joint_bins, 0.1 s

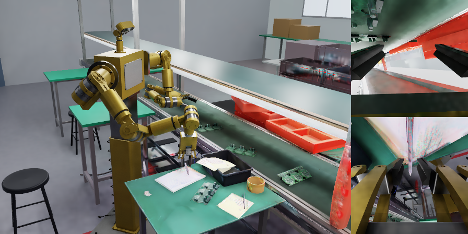R joints -45 60 77 -69 54 113 87, 464 -260 17, -16 34 -93, -90 -44 -1, 26. L joints -105 -103 -62 -113 106 -133 116, 284 487 105, 96 0 -30, 7 97 23, 91. Camera 940 -1737 853, -32 88 -34, 94 34 0

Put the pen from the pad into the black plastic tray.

128 128 128 128 128 128 128 77 128 128 128 128 128 128 128 255
